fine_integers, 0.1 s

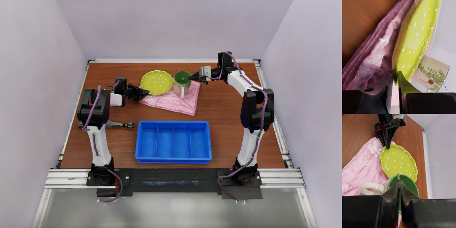R 450 -81 194, 3 98 -19, 80 10 59, 1. L 485 156 29, 68 -48 -56, 48 -29 83, 8. Camera -202 13 947, 51 0 -86, 0 -100 0
44992,-8069,19388,-9481,-18491,-15406,91,48540,15553,2886,19405,10555,5266,806

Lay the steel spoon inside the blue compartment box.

43737,-8498,24977,-9240,-18651,-15722,0,49440,16563,6700,19270,10196,5441,0
